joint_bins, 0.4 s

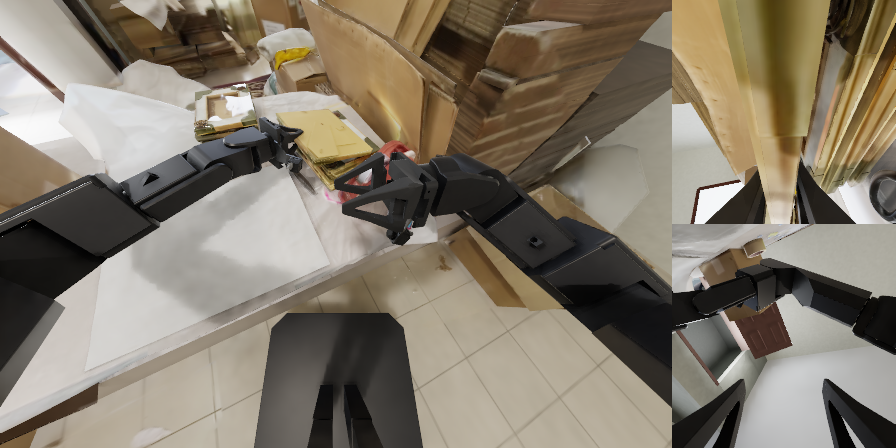R joints -32 36 45 -120 91 -27 -39, 376 6 243, -16 99 0, -93 -15 34, 59. L joints 47 -41 -60 91 -33 -11 1, 670 117 125, 72 -66 -21, -13 17 -98, 20. Torso joints 94. Base. Camera 217 24 438, 50 -1 -86, 0 -100 2

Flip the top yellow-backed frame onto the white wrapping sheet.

128 128 128 128 128 128 128 152 132 108 138 148 153 109 135 15 128 128 128 128
